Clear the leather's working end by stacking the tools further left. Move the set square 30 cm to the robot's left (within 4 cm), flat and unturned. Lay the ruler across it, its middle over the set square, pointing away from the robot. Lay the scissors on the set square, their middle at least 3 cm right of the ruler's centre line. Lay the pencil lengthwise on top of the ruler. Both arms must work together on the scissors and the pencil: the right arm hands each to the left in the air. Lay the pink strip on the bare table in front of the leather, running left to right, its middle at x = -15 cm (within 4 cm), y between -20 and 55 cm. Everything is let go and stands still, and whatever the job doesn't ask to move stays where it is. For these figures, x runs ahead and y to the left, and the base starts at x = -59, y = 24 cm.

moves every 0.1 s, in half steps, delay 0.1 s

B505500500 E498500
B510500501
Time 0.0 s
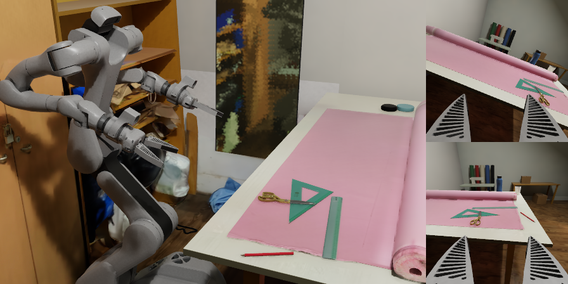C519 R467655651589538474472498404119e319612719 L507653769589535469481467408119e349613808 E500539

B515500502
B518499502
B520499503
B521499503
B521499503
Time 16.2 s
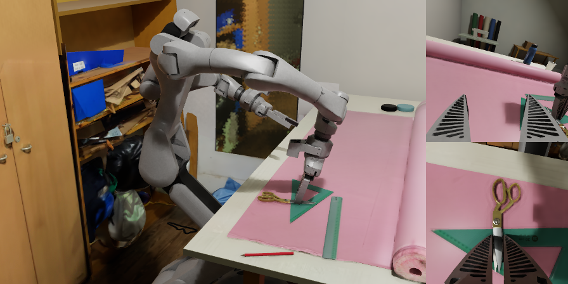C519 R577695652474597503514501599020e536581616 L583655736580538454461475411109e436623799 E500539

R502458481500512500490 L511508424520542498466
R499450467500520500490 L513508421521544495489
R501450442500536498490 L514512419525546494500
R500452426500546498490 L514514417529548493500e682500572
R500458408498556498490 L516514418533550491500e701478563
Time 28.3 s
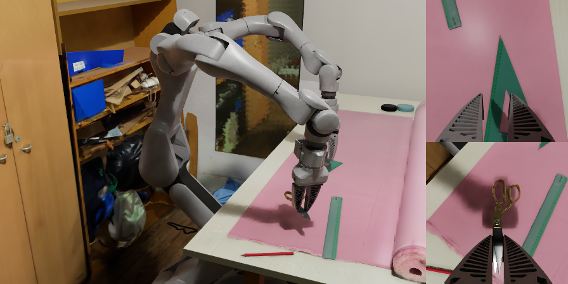C519 R573679604493597525596500527020e501563587 L610681718498599487411505545055e567552783 E500539

R525496593 L430454399469450507500
R531494608 L422466399469448509500e493550551
R529496619 L419482405472450511491e499572543
R527498621 L414504419474454512491
R525502619e552506529 L426510428478462511500
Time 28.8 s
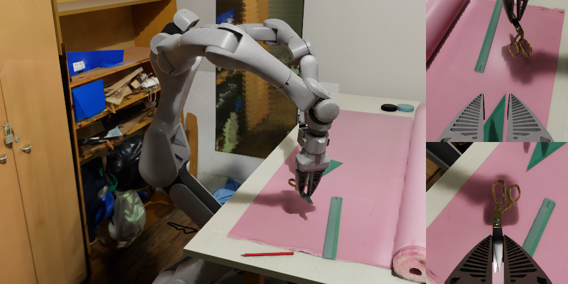C519 R579677630494597525597500526020e509559591 L593668688507591458400507499048e564559794 E500539

R522506614e554516531 L436510434479466509500
R512514598 L456512452485478507500
R512514588 L471510470491488504500
R510512563 L486504483496494501500
R506512544 L490500492
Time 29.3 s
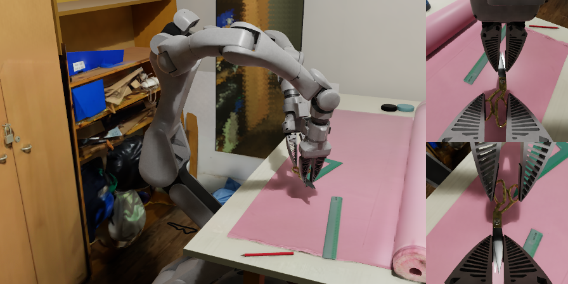C519 R585678656494597525596500527020e520559599 L583670676513585449403501476046e565570796 E500539

R503508522 L497498495
R502504510 L497498495
R503502503e502512500 L497498497
R502502502e502512500 L497498497
R499506496
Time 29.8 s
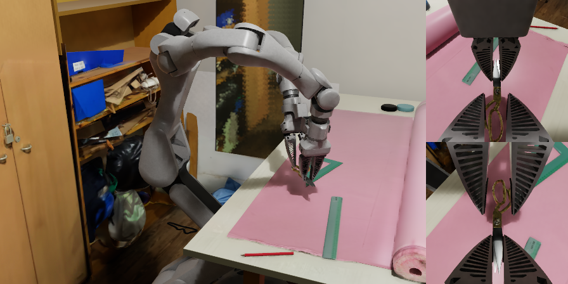C519 R586679661493597525596500527020e523560601 L582670676513585449403501476046e565570795 E500539

R499504496
R499504496
R499502496
hold
hold
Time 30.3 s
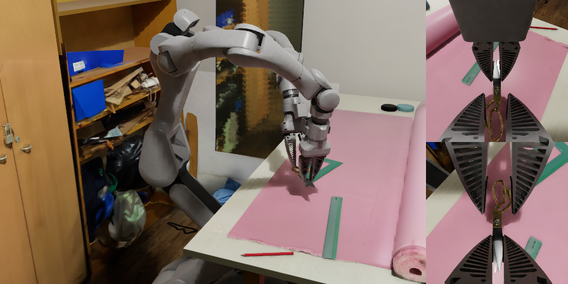C519 R586679660493597525596500527020e523561601 L582670676513585448403500476046e565570795 E500539

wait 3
L500502500
L502504498
L502514491500498500500
L503522487
L499534486
L503540485500498500500
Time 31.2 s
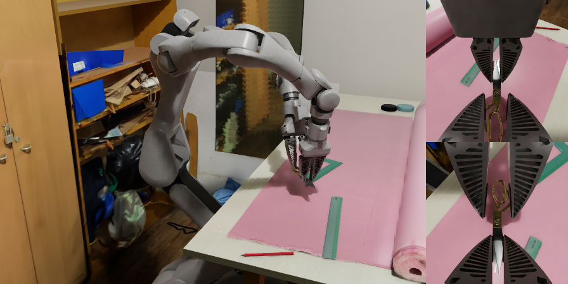C519 R586679660493597525596500526020e523561601 L582673673513585448403500475046e566572793 E500539

L500536490
L499528494
L500514500
L500506502
L500504502500500500460
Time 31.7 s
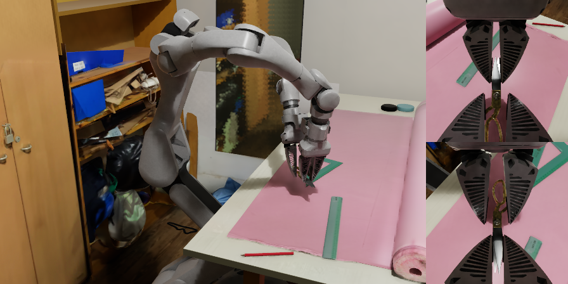C519 R586679660493597525596500527020e523561601 L582679671514585448403500474046e567576791 E500539

L500504502500500500460
L500502502500500500476
L500502502500500500483
L500502502500500500483
L500502502500500500483
hold
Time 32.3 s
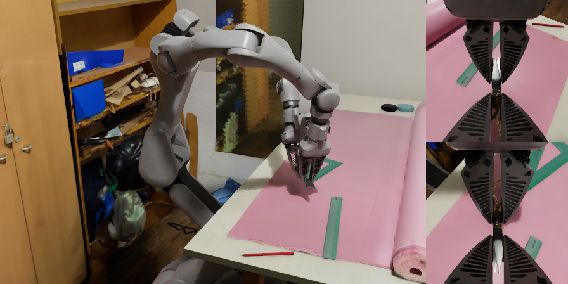C519 R586679660493597525596500527020e523561601 L582679671514584448403500474018e567576791 E500539

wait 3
R500500500500500502527
R500500500500500502527
R500500500500500500522
R499500504 L502496498
L502498498
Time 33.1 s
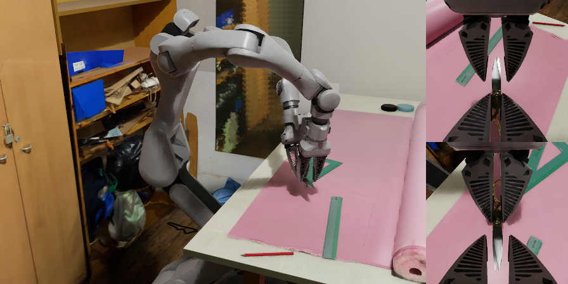C519 R586679660493597525596500527045e523561601 L582680672513585448403500474018e567576791 E500539

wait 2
R502496498
R502492498
R502480489
R502470483
R506470464497506495500 L503498505500496500490
R508476445496512491500 L507496511500492500490
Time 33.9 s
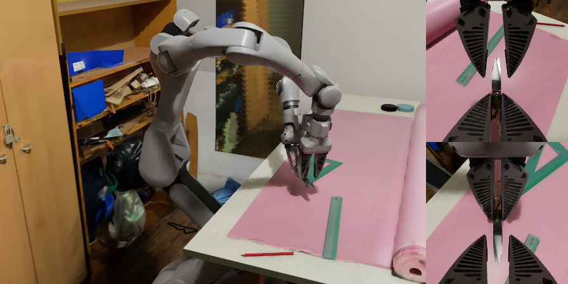C519 R586675658493597525597500526045e521559599 L583679672514584448404500474018e567576792 E500539

R513486411492520481500 L513496530500482502490
R516494390488526474500 L522498544500472502490
R516498373486532466500e394512438 L535502566500458500490
R518502363485534462500e382534441 L542506579500450500490
R512514362486538464500 L548510594500442502490
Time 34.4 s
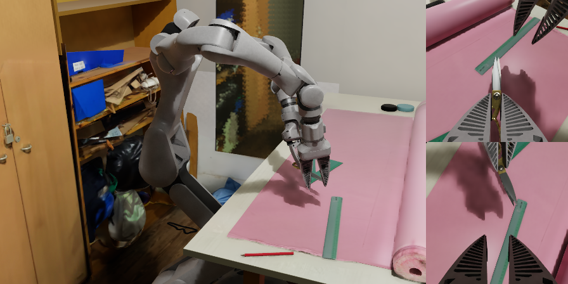C519 R590674633519597514598480507045e503557589 L589678682527584454413500450018e563577798 E500539

R515518365485538462500 L550512604500436502490
R512524380488534466461 L551518607500434502490e468528542
R508530398489530472461 L551520609500432502490e488482519
R504534427491520479482 L545528607499434504490
R494542454495512489506e477540497 L575490594497434495490
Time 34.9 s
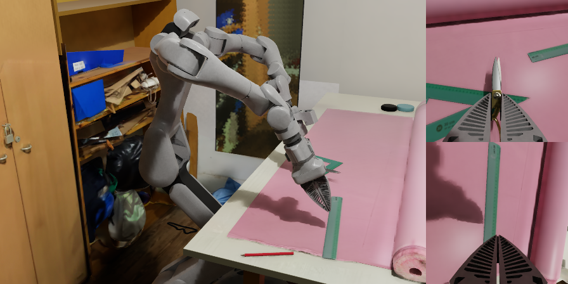C519 R594680602548587493586451484000e482568582 L599686709544587477455500411018e559577805 E500539

R491530477497506497506 L590474580498440490490e533390435
R493518489498504500505 L588476570499448488490e528418434
R499506494500502498505 L567484544500464490490
R497506497500500500505 L538506532499474496490
R496504499500500500505 L516516525500484500490
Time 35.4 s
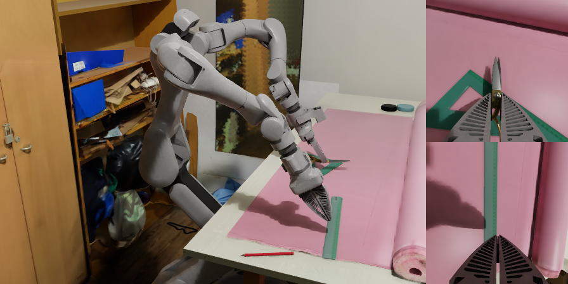C519 R594684598551585490583448481001e480573581 L614687727553585498498500400018e564561794 E500539

R498502498500500500505 L504516516500492502490e510486471
R498502498500500500505 L498510509e508482474
R498502498498500500505e504494501 L509490496
R500500500498500500504e506492501 L504496499
hold
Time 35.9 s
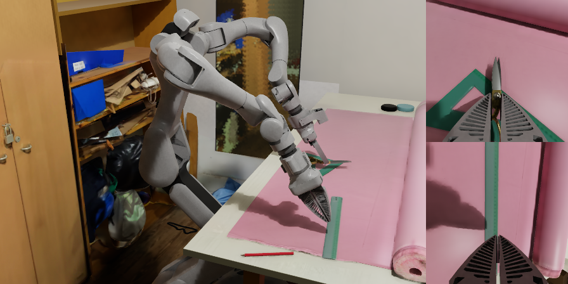C519 R593685598551585489583448481002e480573581 L615689729553585501503499400018e566559790 E500539

hold
R498500500500500500505
R500500500500500500505
hold
hold
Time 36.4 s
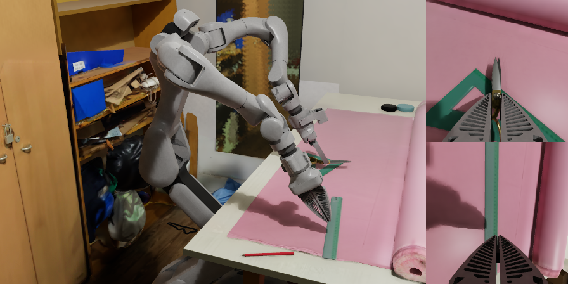C519 R593684598551585489583448482002e480572581 L615689729553585501503500400018e566559790 E500539

hold
L500502500
L502508502e508486472
L502514502e510482461
L511506493
L507512494
L500516500e509496467
L498514500e508488461
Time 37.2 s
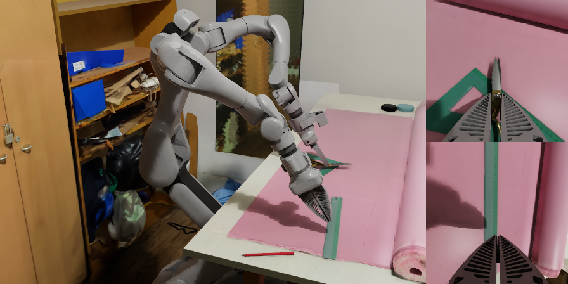C519 R593684598551585489583448482002e480572581 L616693730552585502504500400018e567557784 E500539

L507500494
L503500497
L500502500502500498525e503492479
L500500498502500498525e503492479
L499498494500500500520
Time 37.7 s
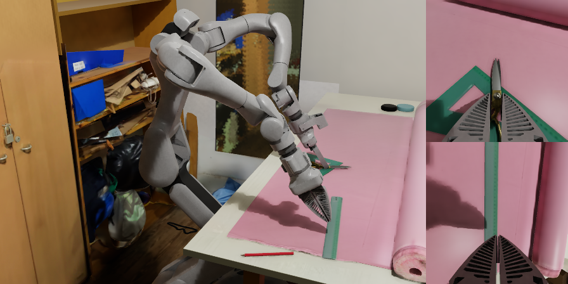C519 R593684598551585489583448482002e480572581 L616694730554584502504500400030e568555779 E500539

hold
hold
hold
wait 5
R502506500 L500492500
R506512499 L500486500
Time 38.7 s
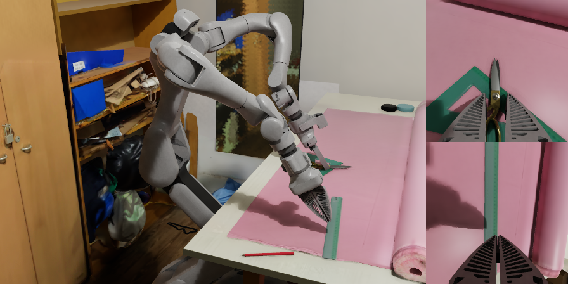C519 R593685598551585489583448482002e481572582 L616694730553585502504500400041e568554778 E500539

R518530498 L497468495502506502500
R526546496500502500500 L492454490503510503500e483436487
R514552497 L485446477506522507500e477420481
R504548499 L483440459508532506500
R502530502 L469446452511540512500
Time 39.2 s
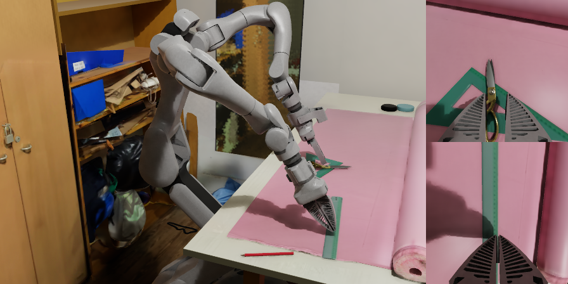C519 R598694596551585488583448481002e487575582 L611685726548588498489504401041e564541775 E500539

R501518504 L459454444512548516500
R498508500 L457458438514554517500
R496504499 L453464437517558519500
R487502495 L449470436519560518525
R477502491 L449476436519562518525
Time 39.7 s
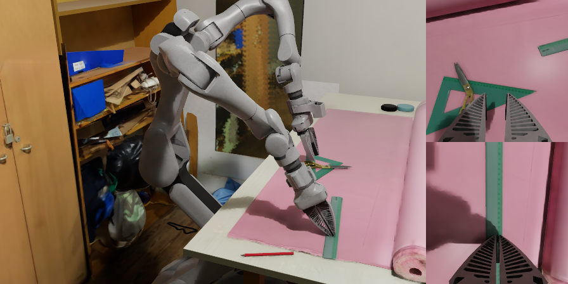C519 R597696596551585489583448481002e488576582 L598676711530595491447509416047e559529768 E500539

R473502490 L449484438518562518513
R473502490502502502505 L450490442518558518500
R473500490502502502505 L451498447517552519500e505522429
R473500490500500502505 L455502453516548517500e506532435
R473502490500500502505 L461510466513540513500
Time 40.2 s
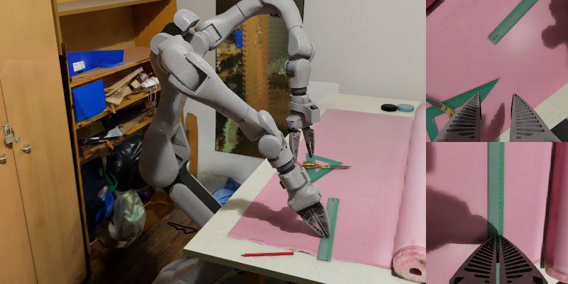C519 R592696594551585489583447480002e482576582 L585672694509599494411505455065e557528750 E500539

R473502490500500502505 L469514470511532512500
R474500492500500502505 L479512480508520508500
R476500493500502502505 L489512488505512503500
R485500495500502500505 L497508495502506502500
R488502494500500500505 L500504498
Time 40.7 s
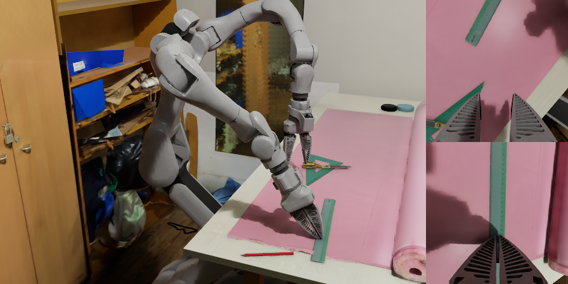C519 R587696592551585489583448480002e475577581 L579674688500600500403500475065e557533740 E500539

R493502495
R495500497
R496502499
hold
hold
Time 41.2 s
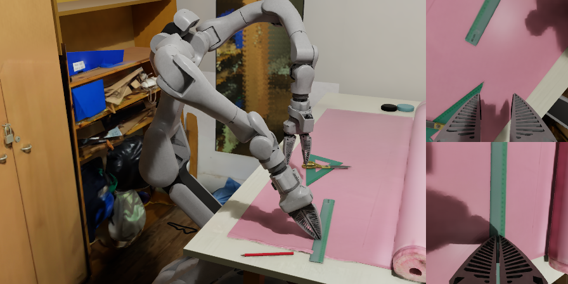C519 R586696592551585489583448480002e474577582 L579674688500600500403500476065e557534740 E500539

hold
R498494498
R498486498
R498464484502502508500
R501444469503502514500
R504436436506502527500
R498442408510502543500
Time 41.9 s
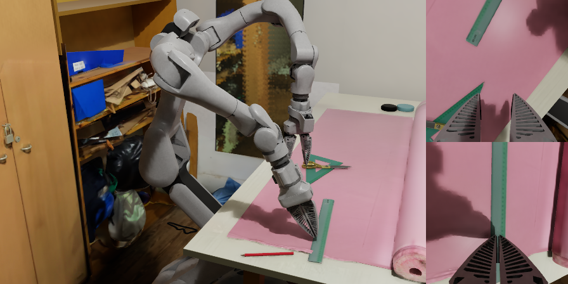C519 R581692587540591491589459478002e475574582 L579674688500600500403500476065e557534740 E500539

R497464394509502549500
R485498399509500549500e623500519
R486514440505498532500e582520516
R482536467505500521540
R492536473504500520540
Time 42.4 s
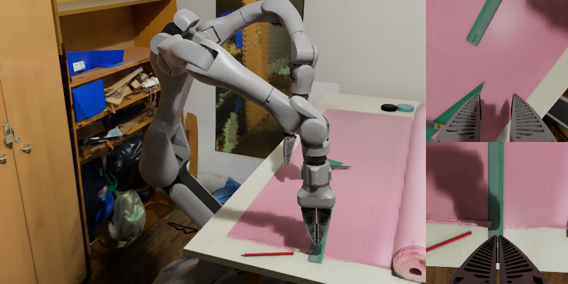C519 R579687566505600499596495474012e495569584 L579674688500600500403500476065e557534740 E500539

R496526482503500512540
R498516498501498504530
R505504505500500500518
R510498506500500498506
R509498504
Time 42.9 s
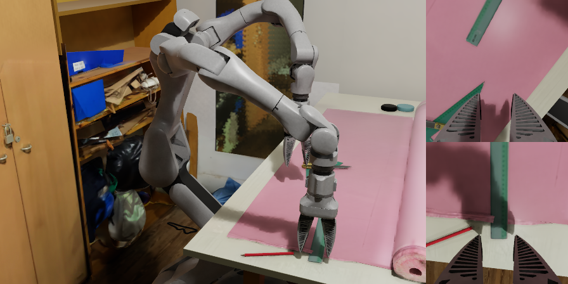C519 R577691563498600500597502474067e502573586 L579674688500600500403500476065e557534740 E500539

R509496502
R508496500
R508496500
R504498501
R504498501
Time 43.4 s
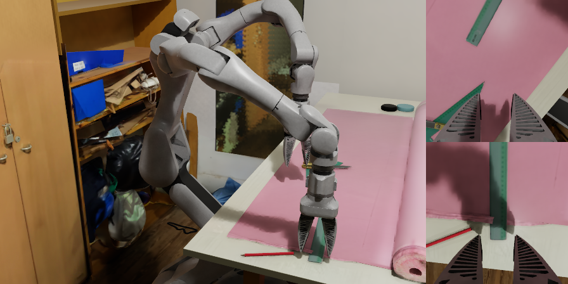C519 R577691563498600500597502474068e502573586 L579674688500600500403500476065e557534740 E500539

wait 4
R500502500
R500504500
R498514500
R498522502
R497528503
R497528503
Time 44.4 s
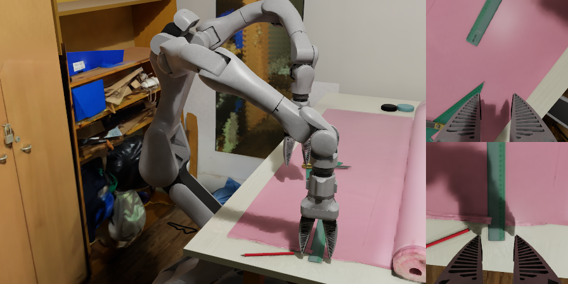C519 R578693563499600499596501473068e503574586 L579674688500600500403500476065e557534740 E500539

R495524505
R497518505
R497512505
R497510505
R499508504
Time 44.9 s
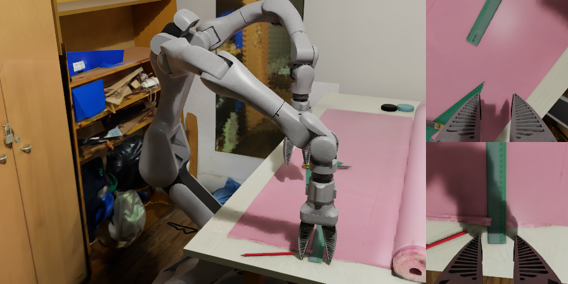C519 R578697563499600499596501473068e504576587 L579674688500600500403500476065e557534740 E500539

R499508504
R499508504
R497508505
R499506504
R499504504
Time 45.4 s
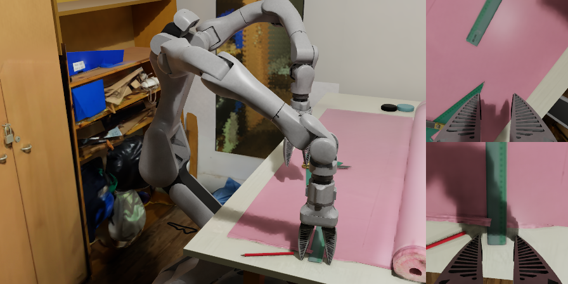C519 R578698563499600499596501473068e504577587 L579674688500600500403500476065e557534740 E500539

R497504505
R497504505
R497504505
R497504505
R499504504
R499504504
R497504505
R497504505
R497504505
R497504505
R497504505
R497504505
R497504505
R497502505
R497500505
R497500505502500502460
R497500503502500502460
R498502500500500500460
R496502501500500500463
R498498498500500500463
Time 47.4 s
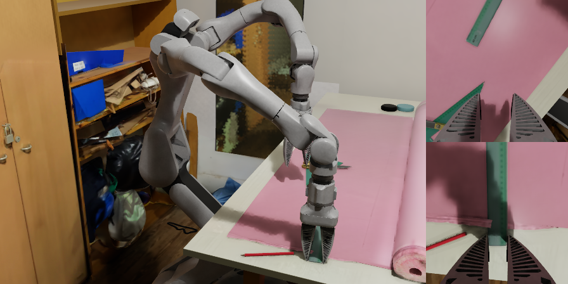C519 R578698564499600500596501473038e504577587 L579674688500600500403500476065e557534740 E500539

R498496498500498500463
R498482502
R496470501
R499458515498496502490
R505452532498492502490
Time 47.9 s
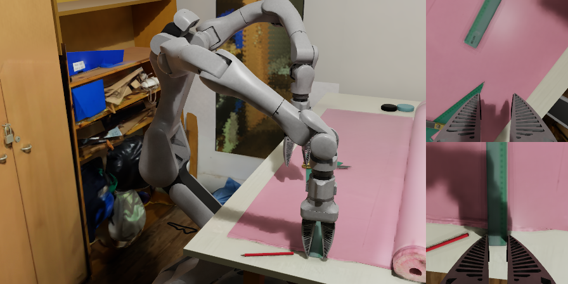C519 R578694566499600501597501475038e503574587 L579674688500600500403500476065e557534740 E500539

R516454564498484500490
R520458588498478498490
R527466611498474498490
R532472622498470500490
R536480631498468500490
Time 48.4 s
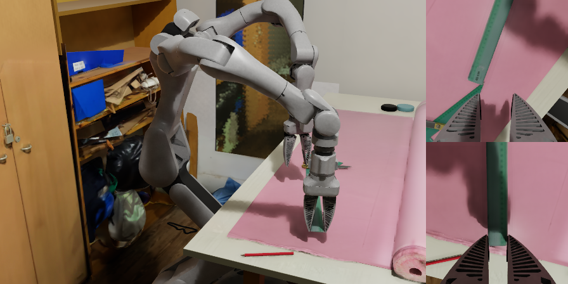C519 R583685588498600501600502492038e505566588 L579674688500600500403500476065e557534740 E500539

R537486637498468498490e547494526
R529494631498470500490e547504528
R516508617498472502490
R513512593498476502490
R513512577498482500490
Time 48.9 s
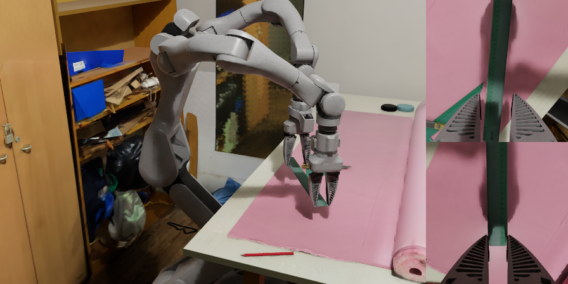C519 R591682621499600501598501518038e516564595 L579674688500600500403500476065e557534740 E500539

R509512549498488500490
R504510528498494502490
R500506510
R497502503
hold
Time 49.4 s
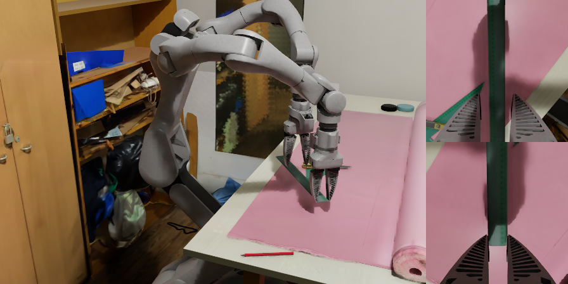C519 R594684631499600500597501526038e522564599 L579674688500600500403500476065e557534739 E500539

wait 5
L500502498
L502504498
L502514491
L503522485
L501532485
L501540487498500498500
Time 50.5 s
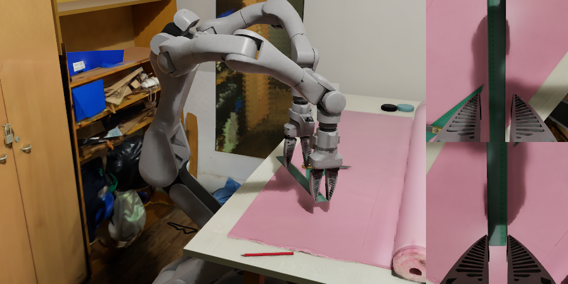C519 R593684631498600500597502526038e522564599 L579677686500600500403500476065e557536738 E500539

L503532493
L502520498
L502510500
L502504500
L504502499500500500460
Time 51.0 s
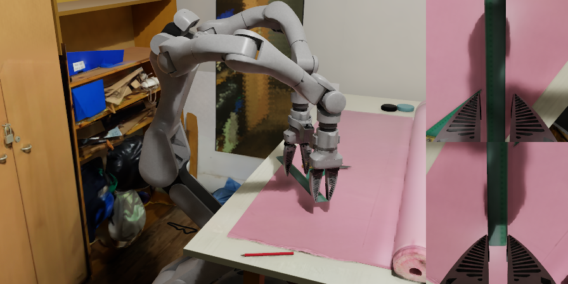C519 R593684631498600500597502526038e522564599 L579682685500600499403500476065e559540736 E500539

L502502500500500500460
L502502502500500500460
L500502502500500500464
L500502502502500500464
L500502502502500500464
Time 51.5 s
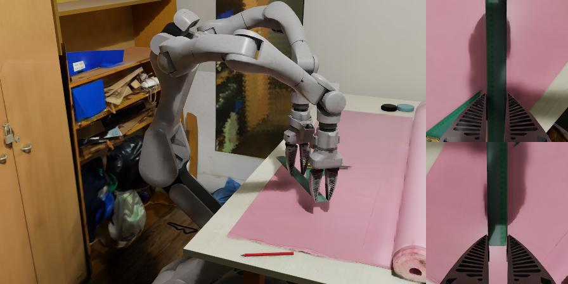C519 R593684631498600499597502526038e522564599 L580683685500600499403500476038e559540736 E500539

hold
hold
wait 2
R502500500500500500532
R502500500500500500532
R500502500500500500528
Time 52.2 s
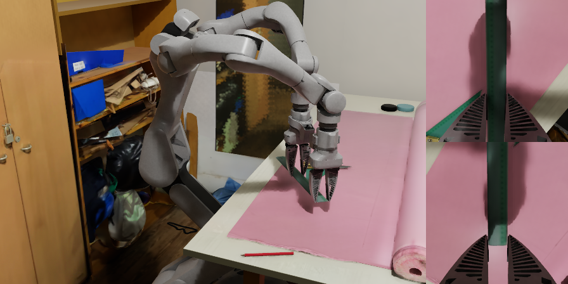C519 R593684630498600499597502525051e522564599 L580683685501600500403501476038e558540735 E500539

R500502500500500500506 L499498496
L499498496
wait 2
R500496500
R502492498
R502478491
R503468485500498500500
R501470477500492500500 L504498507498496500490
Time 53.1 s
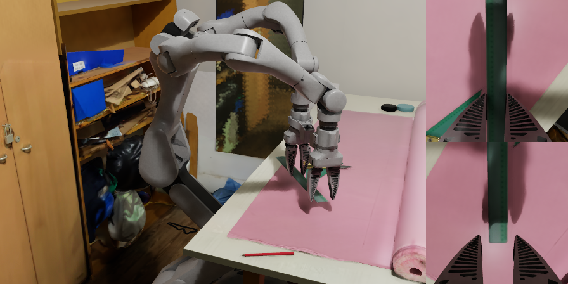C519 R593682630498600500597502526068e521564599 L580683685501600500403501476038e559540736 E500539

R497474468500488498500 L510496516498492500490
R485482452500478500500 L526496543500482498490
R478486446500468500500 L535496564500474498490
R467492436500458502500 L550496587500464500490
R459492429501452504500 L560496603500456500490
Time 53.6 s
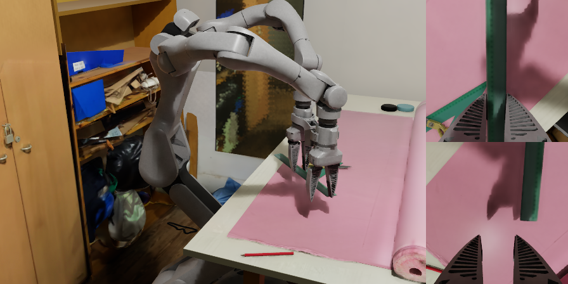C519 R590677621498600500589502545068e515562594 L584682695500600500408500461038e561539744 E500539

R451496421503446505462 L568500620500450498490e523504601
R448500415503444505462 L572502627500446498490e521512610
R444504414504442507483 L570510636498444500490
R438510414502440510500 L570512636498444500490
R436512416502442510500 L569512624500448500490
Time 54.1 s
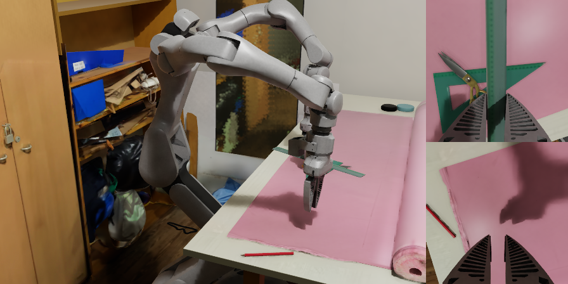C519 R578677600493600499555504584029e509565590 L601684727500600500435501424038e565540766 E500539

R437514420505446511500 L567514614500452498490
R436518424505450513500 L551520597500460500490e504534554
R431524429505454515500 L541524581500466500490e506538546
R433530439506460517500 L519528557500478502490
R443522437505458515500e507482505 L508524537500488502490
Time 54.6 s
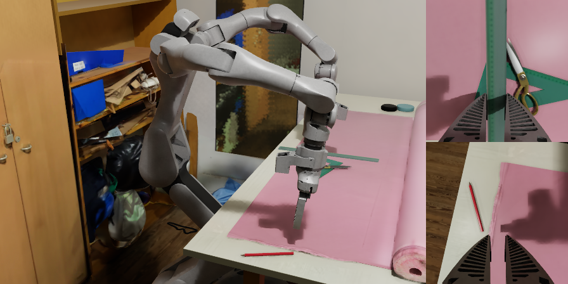C519 R565681582486599497514505599030e510572590 L615687750501600500466501406038e566546779 E500539

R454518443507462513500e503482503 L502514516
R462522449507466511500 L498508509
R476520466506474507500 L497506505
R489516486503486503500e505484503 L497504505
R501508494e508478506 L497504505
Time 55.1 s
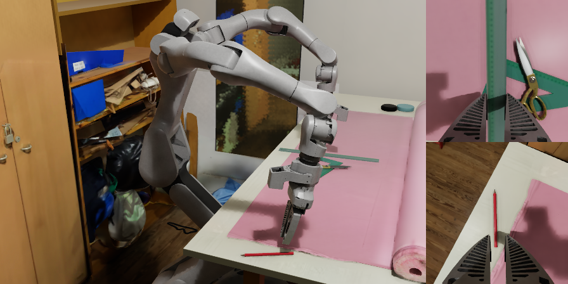C519 R555687572478598498491500600030e511570591 L616689753501600500469500405038e566548780 E500539

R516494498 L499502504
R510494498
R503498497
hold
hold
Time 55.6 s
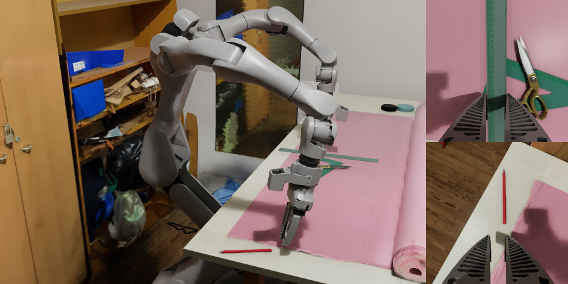C519 R556688571479598497489501599030e512568591 L615690753500600500469500405038e566548780 E500539

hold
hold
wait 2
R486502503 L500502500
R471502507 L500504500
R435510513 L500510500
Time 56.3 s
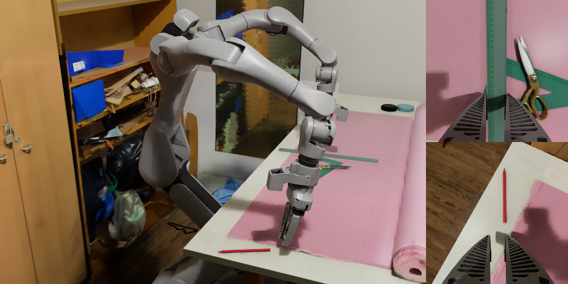C519 R555688572479598497489501599030e510568590 L615690753500600500469500405038e566549780 E500539

R405518517 L500514500
R423520515e439480477 L502516498
R457520510e469482491 L502518498
R500512500 L503516497
R500516502 L503512497
